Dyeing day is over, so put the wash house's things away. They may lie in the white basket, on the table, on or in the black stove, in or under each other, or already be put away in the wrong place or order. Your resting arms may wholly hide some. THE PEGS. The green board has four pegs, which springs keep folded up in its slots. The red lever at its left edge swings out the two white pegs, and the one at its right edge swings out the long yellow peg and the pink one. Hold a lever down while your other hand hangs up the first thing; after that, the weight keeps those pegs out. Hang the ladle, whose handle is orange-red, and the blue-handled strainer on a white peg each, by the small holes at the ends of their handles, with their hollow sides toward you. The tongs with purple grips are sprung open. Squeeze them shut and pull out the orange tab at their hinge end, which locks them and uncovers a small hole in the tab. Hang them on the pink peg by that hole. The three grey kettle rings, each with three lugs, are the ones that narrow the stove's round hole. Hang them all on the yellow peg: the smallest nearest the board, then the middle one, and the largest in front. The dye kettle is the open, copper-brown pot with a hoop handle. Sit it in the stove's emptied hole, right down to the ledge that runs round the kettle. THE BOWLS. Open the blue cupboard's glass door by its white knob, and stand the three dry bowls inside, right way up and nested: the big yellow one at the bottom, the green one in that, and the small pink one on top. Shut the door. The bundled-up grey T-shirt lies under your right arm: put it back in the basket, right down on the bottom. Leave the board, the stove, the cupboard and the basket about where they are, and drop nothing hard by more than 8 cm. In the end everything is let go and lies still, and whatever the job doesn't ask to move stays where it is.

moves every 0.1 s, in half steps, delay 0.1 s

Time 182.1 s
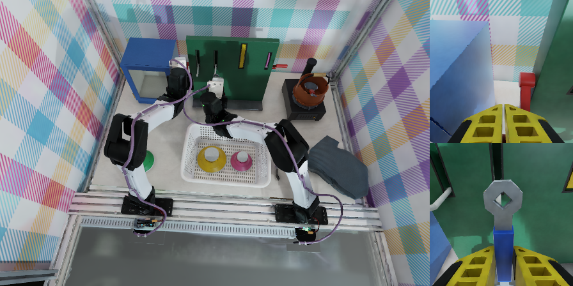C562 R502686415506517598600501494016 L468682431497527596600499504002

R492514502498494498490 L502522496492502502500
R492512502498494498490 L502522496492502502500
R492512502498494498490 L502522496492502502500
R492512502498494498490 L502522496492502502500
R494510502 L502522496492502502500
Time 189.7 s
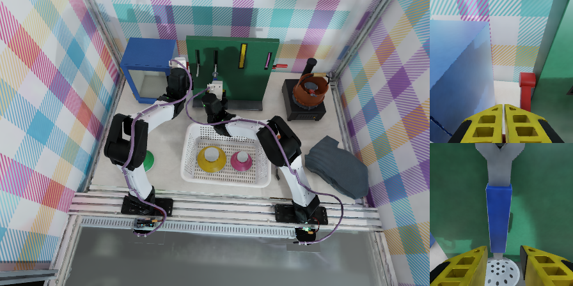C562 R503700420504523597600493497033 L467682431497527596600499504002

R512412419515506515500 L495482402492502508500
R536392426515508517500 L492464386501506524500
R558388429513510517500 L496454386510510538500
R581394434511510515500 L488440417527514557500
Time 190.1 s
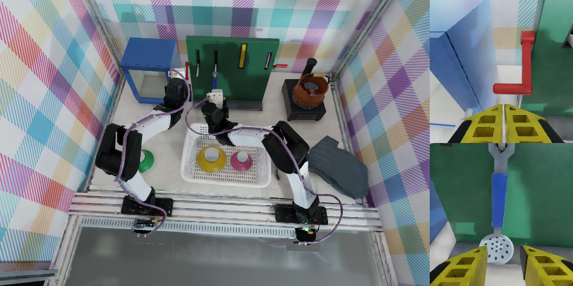C562 R504696408503523597600492499033 L466688417498535594600506500001

R593400435509510514500 L479432443540516570500
R611416444507510510500 L474434467544516578500
R626430452502510508500 L475434477546514582500
R643448469500512506500 L475422485550512582500
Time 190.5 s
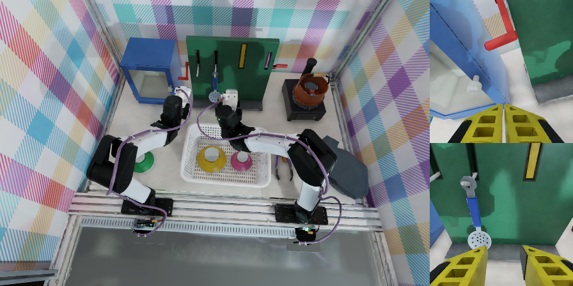C562 R518684398503520598600496497033 L463696405499534594590541486001

R651458480498512504500 L476416491552510579500
R651472482496510504500 L476416499550508580500
R647480478494508502500 L472424505548504580500
R641490469494506500500 L470434510544500578500
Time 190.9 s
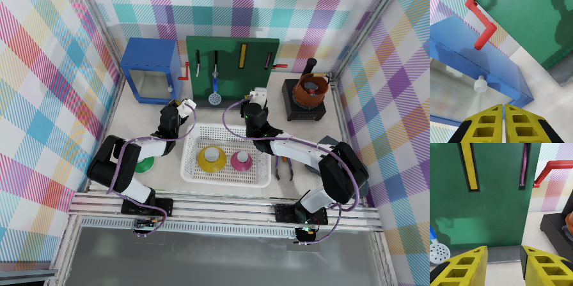C562 R544679396512521597599498488033 L460699402500523597563576483001

R636496461494506500500 L473438511540500576500
R630506449494506500500 L477434515540498570500
R625510444494504500500 L479432517539498566500
R617514442496504502500 L481440517535498558500
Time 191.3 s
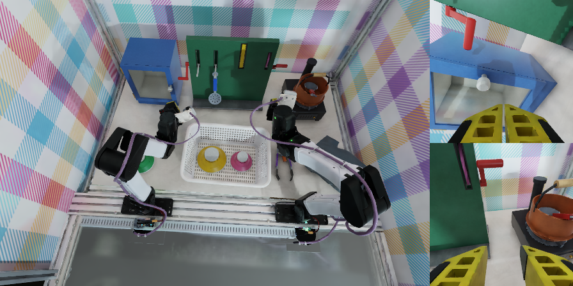C562 R569679391521524595598498479033 L456702403496515599527595486001

R611514444498504502500 L481444517533496550500
R593502471498504502500 L487444515530498535500
R580488496500504500500 L493444512525498521500
R556472529500502500500 L496438508524498507500
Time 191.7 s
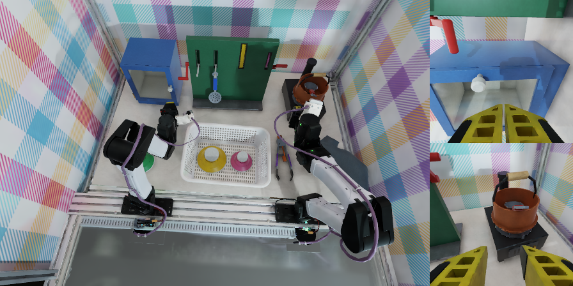C562 R590681384529525593596499471033 L452705405493511599501599489001

R541458552502500500500 L500438506522500499500
R521452555504498500500 L500442506522500495500
R512452545508498502500 L500444506520500495500
R503460524508498502500 L500444506520500495500
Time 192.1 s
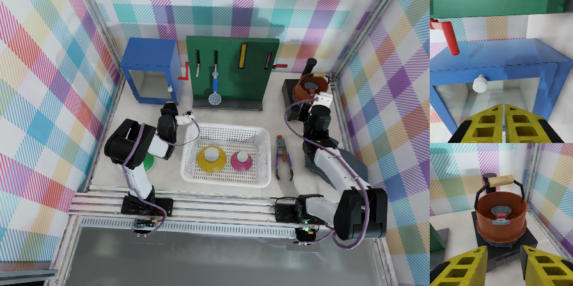C562 R598679391532528591595498468033 L452705406493509599497599490001

R499464514508498502500 L500444506520500493500
R496464508510498501500 L500444506520500493500
R498464508508500500500 L500448506520500493500
R498464506508500500500 L500454506516500495500
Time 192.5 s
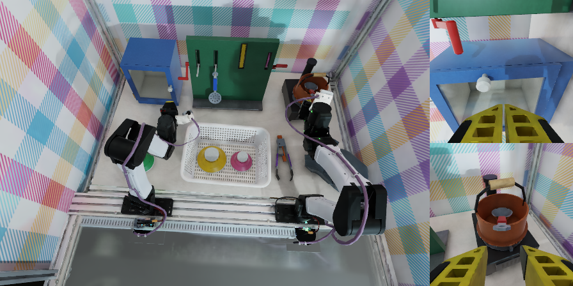C562 R598679392531528591595498468033 L452703406493506600498600493001

R498464506508500500500 L500460504514500495500
R498472504508500502500 L502470504510500497500
R498484502 L502474504508500498500
R498490500 L502482504
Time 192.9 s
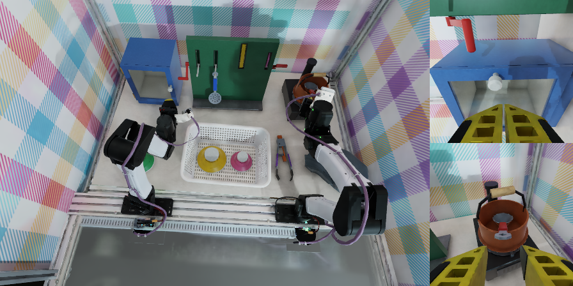C562 R598676393531526591595499468033 L452700406493502600499600498001

R498490500 L502490504
R500492500
R500494500
R500494498 L500504500
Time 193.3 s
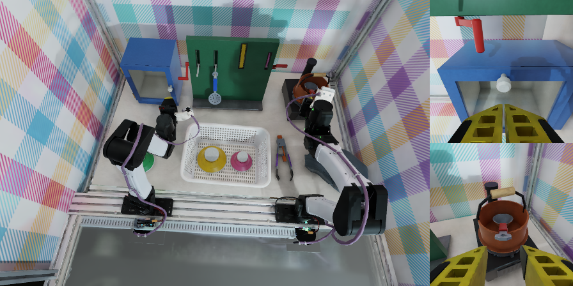C562 R598676393531525592595499468033 L452697407493500600500600500001

R498494498 L500504500
R500494498 L500504500
R500494498 L500504500
R502494498 L500504500
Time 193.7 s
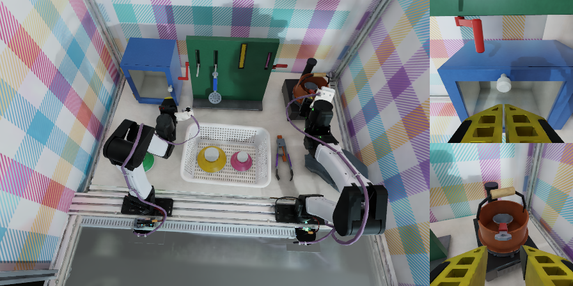C562 R598676393531525592595499468033 L452697407493500600500600500001

R500494500 L500504500
R500496500 L500504500
L500504500
L500504500
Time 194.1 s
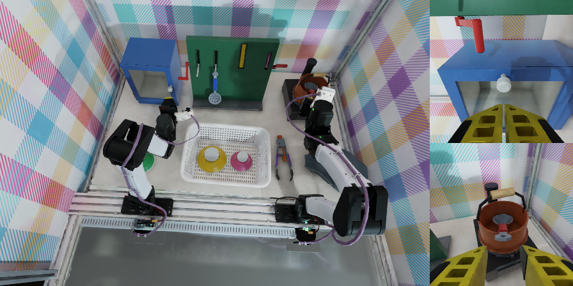C562 R598675393531525592595499468033 L452697407493500600500600500001

L500504500
L500504500
L500504500
L500504500
L500504500
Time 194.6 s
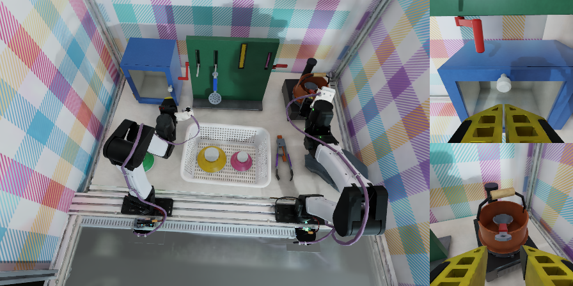C562 R598675393531525592595499468033 L452697407493500600500600500001

L500504500
L501506512496500500540
L501508522496502502540
L498508540496502502520
L495514554
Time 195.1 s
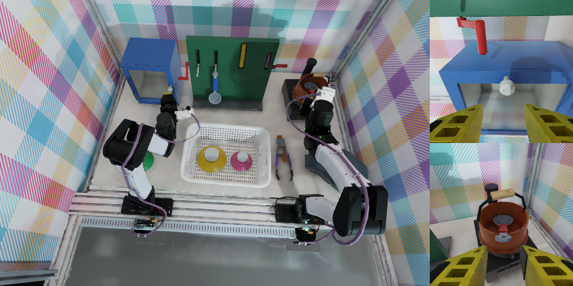C562 R598675393531524592595500468033 L452695409493498600501600502041

L493524554492500502500
L496530548490502503500
L498530534490502503500
L496528532492500502500
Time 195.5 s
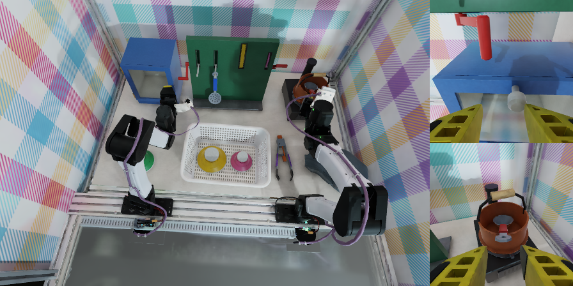C562 R598675393531524592595500468033 L451695416493498600500600502041

L493520524
L497520512
L498520506
L500520506
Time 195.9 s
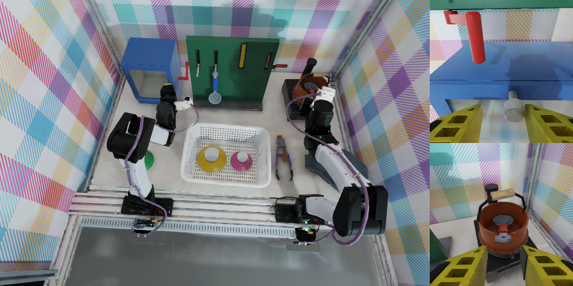C562 R598675393531524592595500468033 L451695419493499600500600501041

L500520506
L500520506
L498518504
L498512502
L500506500
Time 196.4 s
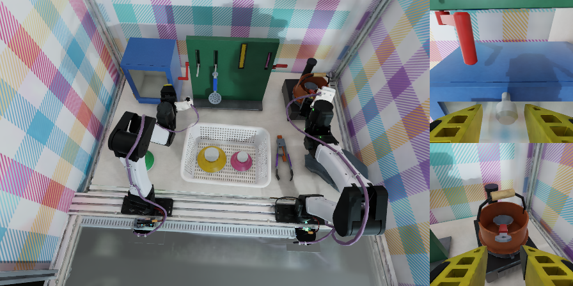C562 R598675393531524592595500468033 L451697419493500600500600499041

hold
hold
hold
hold
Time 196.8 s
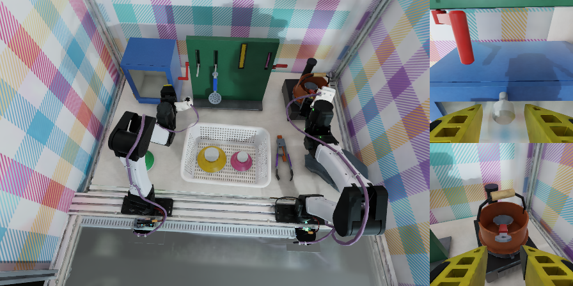C562 R598675393531524592595500468033 L451698419493501600499600499041

hold
R500502500498500498513 L500500500500500498475
R500502500498500498513 L502500500500500498475
R500502500498500498507 L502500500500500500487
hold
